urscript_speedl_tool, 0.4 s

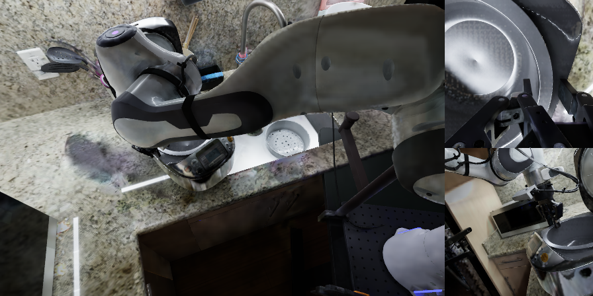R -174 561 359, 0 100 0, -53 0 -85, 32. Camera 876, 0 84 54, 100 0 0

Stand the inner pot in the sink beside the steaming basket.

speedl(in_tool([-0.005, 0.001, 0.002, -0.01, -0.01, 0.01]), a=5)
rq_move(255)
